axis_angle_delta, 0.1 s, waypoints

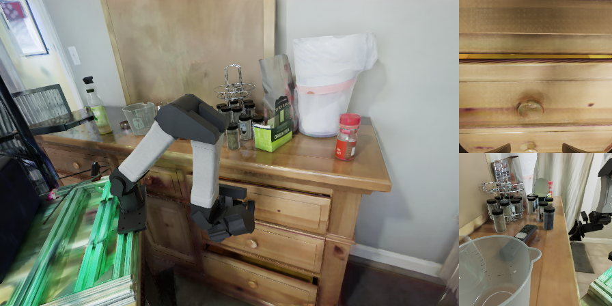R 322 -50 -184, 67 67 -31, 71 -70 3, 64. Camera 138 -588 360, 25 85 -46, 94 -33 -9

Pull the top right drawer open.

position: 1.2 2.0 -0.2; rotation: 0.50 0.85 -0.16 2.5; gripper: 6.4
